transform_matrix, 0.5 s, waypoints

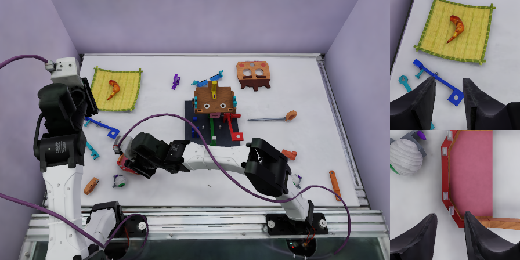R 181 230 74, 20 68 -70, 96 -29 0, 25. L 295 348 342, 94 14 -31, 15 -99 0, 27. Camera -164 54 954, 49 -2 -87, -2 -100 1
right matrix: 0.203 0.958 0.203 0.181 0.671 -0.287 0.684 0.230 0.713 -0.003 -0.701 0.074; gripper: 0.025
left matrix: 0.302 0.150 0.941 0.295 0.046 -0.989 0.143 0.348 0.952 0.000 -0.306 0.342; gripper: 0.027

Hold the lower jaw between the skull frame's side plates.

right matrix: 0.205 0.958 0.201 0.180 0.679 -0.287 0.675 0.229 0.705 -0.002 -0.709 0.069
left matrix: 0.303 0.146 0.942 0.295 0.048 -0.989 0.138 0.348 0.952 0.003 -0.307 0.342
